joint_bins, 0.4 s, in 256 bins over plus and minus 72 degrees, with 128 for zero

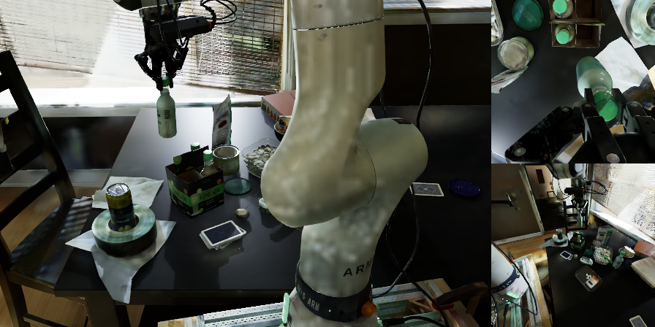R joints 20 14 2 -105 0 123 -5, 592 237 341, 6 3 -100, -47 89 0, 25. Camera -491 229 772, 83 -15 -53, -18 -98 -1

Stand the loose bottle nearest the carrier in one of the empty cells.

127 106 126 100 129 138 125 1
